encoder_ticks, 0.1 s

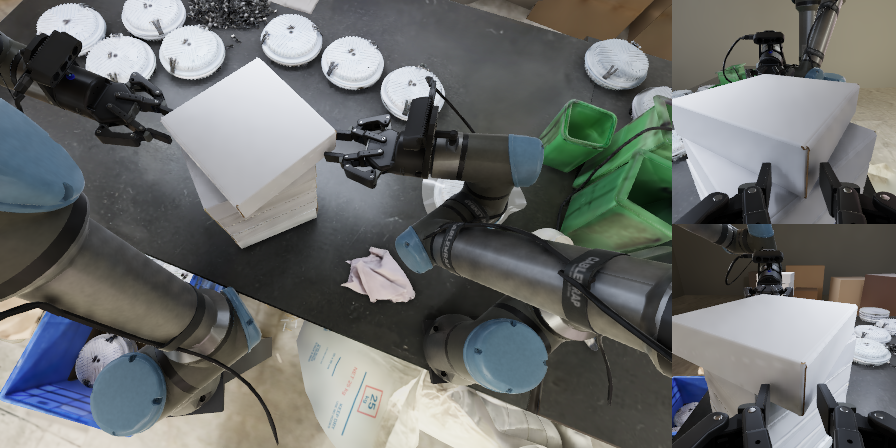R joints -59 -92 -145 36 128 -13, 380 -42 285, 33 91 -26, 94 -34 0, 44. L joints -56 -108 -91 -142 55 168, 433 246 289, -34 -91 -25, -94 35 0, 44. Camera 72 2 765, 31 -7 -95, -9 -100 4
1376,999,394,2462,3505,1896,44,1408,822,1017,436,2670,3964,44

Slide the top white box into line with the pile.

1384,1003,400,2452,3497,1900,42,1403,829,1010,437,2666,3962,42
